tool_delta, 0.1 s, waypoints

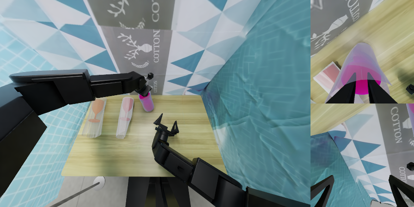R 83 517 188, 36 2 93, -86 -37 34, 99. L -66 472 346, 15 97 20, 81 0 -59, 20. Base. Camera 667, 0 87 50, 100 0 0

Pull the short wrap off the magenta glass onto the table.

R492479497507498506501 L498502508500500500502 B500500500
